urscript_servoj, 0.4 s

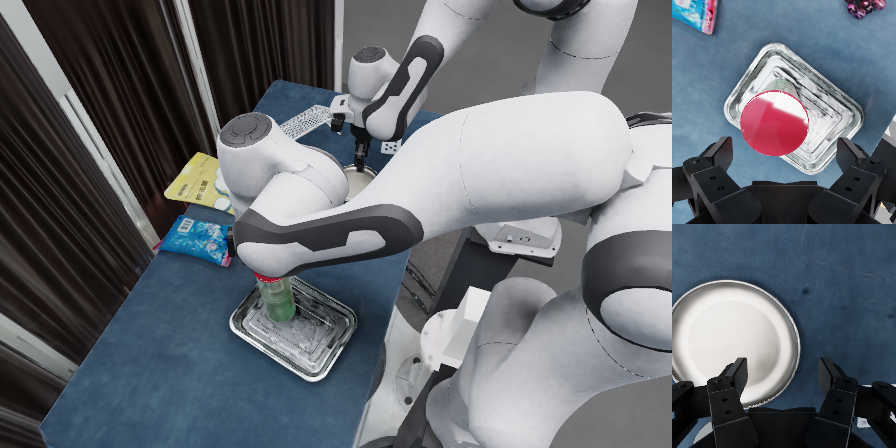R joints 13 5 -19 -157 4 161 -62, 392 -294 55, -1 0 -100, 14 -99 0, 58. L joints 1 -17 -11 -145 -4 128 13, 423 171 240, 0 0 -100, -91 -41 0, 85. Camera 170 524 965, 20 -53 -82, -94 -35 0
servoj([0.2332, 0.0835, -0.3286, -2.7379, 0.0646, 2.8122, -1.0754]) # right
rq_move(80) # right
servoj([0.0169, -0.2949, -0.1970, -2.5245, -0.0676, 2.2341, 0.2261]) # left
rq_move(0) # left

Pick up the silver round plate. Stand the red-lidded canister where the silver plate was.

servoj([0.2227, 0.1133, -0.3234, -2.7116, 0.0921, 2.8101, -1.1189]) # right
servoj([0.0243, -0.2525, -0.2106, -2.4986, -0.0634, 2.2491, 0.1724]) # left
